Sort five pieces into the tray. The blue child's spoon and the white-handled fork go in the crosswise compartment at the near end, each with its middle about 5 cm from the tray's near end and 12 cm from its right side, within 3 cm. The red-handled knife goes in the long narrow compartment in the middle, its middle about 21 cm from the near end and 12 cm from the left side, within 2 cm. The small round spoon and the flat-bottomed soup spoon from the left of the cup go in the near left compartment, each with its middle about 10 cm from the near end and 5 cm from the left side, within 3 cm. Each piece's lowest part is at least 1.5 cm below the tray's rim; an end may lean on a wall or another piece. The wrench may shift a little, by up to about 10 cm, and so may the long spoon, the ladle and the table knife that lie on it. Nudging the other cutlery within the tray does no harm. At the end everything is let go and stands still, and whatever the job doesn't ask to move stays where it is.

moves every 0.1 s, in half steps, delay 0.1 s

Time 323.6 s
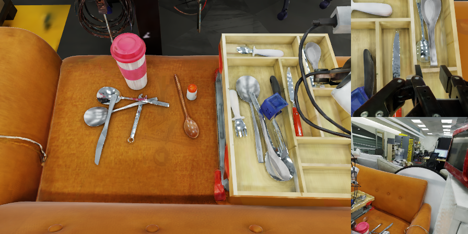C563 R587609330514586550599489491030e518483376

R414494468480498510500
R407490457477498510500
R421486464480498508500
R420484462480498508500
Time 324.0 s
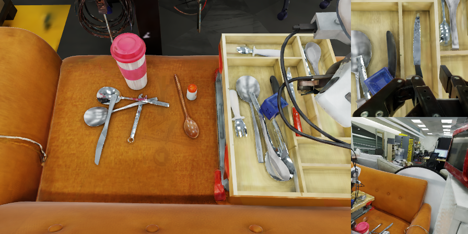C563 R577610324510590542599492493030e517478375

R416482458478498509500
R407484452476498509500
R421484464480498508500
R418482464480498508500
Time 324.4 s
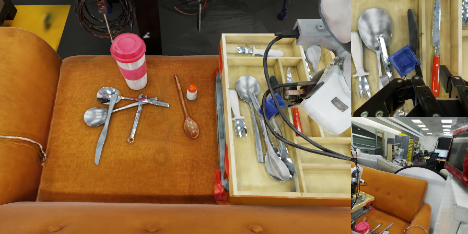C563 R568610316507594534600494495030e515473374

R415482461478498506500
R409482453477498507500
R421482464481500506500
R422484465481500506500
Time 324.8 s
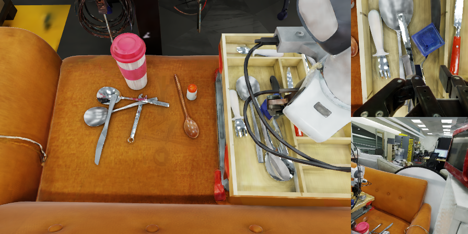C563 R558610308504597525600496497030e514470374

R427486467481498506500
R429488467481498506500
R433488471483498505500
R443486476484500504500
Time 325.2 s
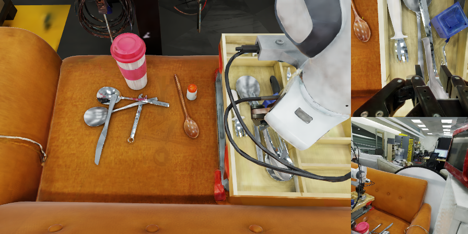C563 R550611302502598517600498498030e513469373

R454490485487500504500
R464494493488500505500
R470498497490500504500
R475502499490500504500
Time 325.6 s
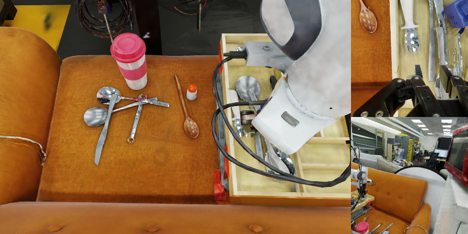C563 R545612299501599513600499498030e512469372

R475504499490500504500
R473508497490500504500
R475510496490500504500
R476506495490500504500
